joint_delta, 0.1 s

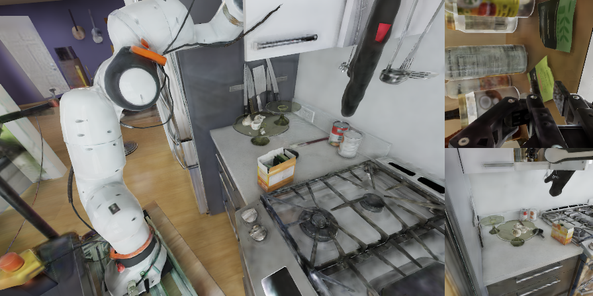R joints 5 13 -8 -69 -29 147 -57, 809 -57 597, 87 -33 -36, -35 11 -93, 20. Camera 50 -480 589, 50 66 -56, 75 -65 -10

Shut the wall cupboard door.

R530323499274397529599496
